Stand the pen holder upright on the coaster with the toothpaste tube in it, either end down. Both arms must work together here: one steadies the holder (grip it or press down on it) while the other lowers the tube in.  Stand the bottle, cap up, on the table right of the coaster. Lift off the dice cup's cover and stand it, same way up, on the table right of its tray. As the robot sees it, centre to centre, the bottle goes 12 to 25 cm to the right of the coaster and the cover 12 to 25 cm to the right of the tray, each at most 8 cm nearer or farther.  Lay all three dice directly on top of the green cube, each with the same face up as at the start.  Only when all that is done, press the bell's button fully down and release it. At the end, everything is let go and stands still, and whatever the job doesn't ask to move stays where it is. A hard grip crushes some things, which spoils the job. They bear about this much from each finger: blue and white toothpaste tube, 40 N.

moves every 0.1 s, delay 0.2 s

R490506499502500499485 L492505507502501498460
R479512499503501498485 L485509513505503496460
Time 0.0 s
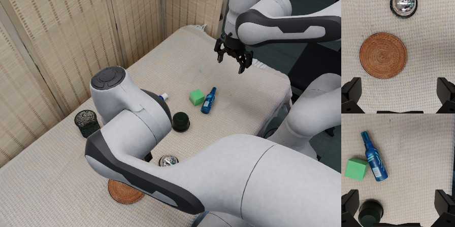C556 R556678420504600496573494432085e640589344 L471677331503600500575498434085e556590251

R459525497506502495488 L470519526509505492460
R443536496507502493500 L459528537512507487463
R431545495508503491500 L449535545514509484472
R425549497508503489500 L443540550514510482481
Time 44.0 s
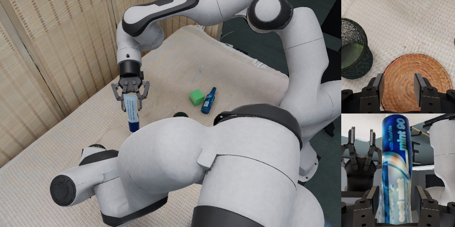C556 R466681375509531405600500509040e573623424 L445713336517581556597496476035e519583279

L478500521515515497500
L489500516511509498500
L496496512509505500500
L499493509508502501500
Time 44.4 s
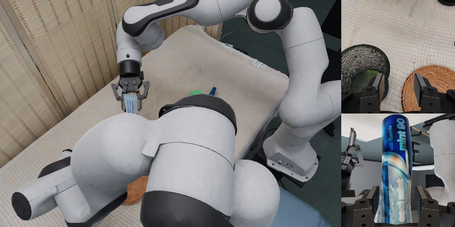C556 R466681375509531405600500509040e573623424 L438715340531573562591496459035e505587284

L500491507507501501500
L500490507507501501500
L500490507507501500500
L500490507507501500500
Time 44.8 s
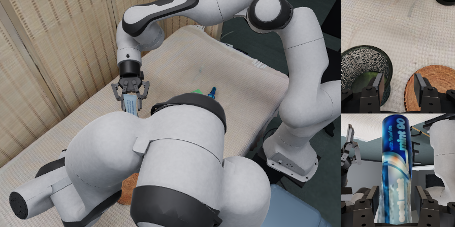C556 R466681375509531405600500509040e573623424 L437716340532572562591497458035e503588286

L500490507507501500500
L499491505505500501500
L499494504504500501500
L500496503
L501498503
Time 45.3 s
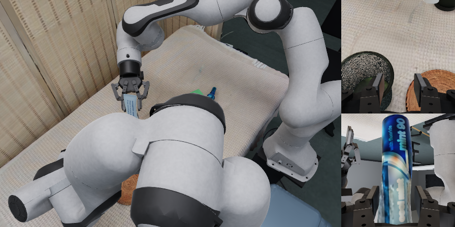C556 R466681375509531405600500509040e573623424 L437714341532569565590499457035e502588285

L501499502
hold
hold
hold
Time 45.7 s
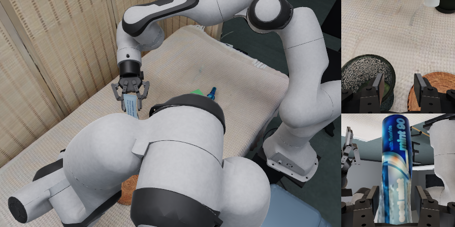C556 R466681375509531405600500509040e573623424 L437713342532568566590500457035e502588285

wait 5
L500506506
L499511512
L500521516
L499531518499500499500
L498538515
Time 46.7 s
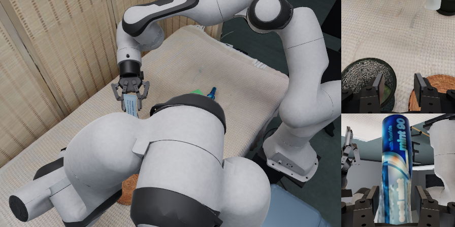C556 R466681375509531405600500509040e573623424 L438713344532567567591500458035e501588286

L497540512
L495535507
L495529504
L495518502
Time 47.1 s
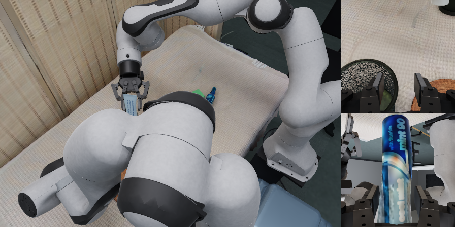C556 R466681375509531405600500509040e573623424 L439721348533566568591498458035e498590289

L496510501
L496506501
L497506501
L497506501
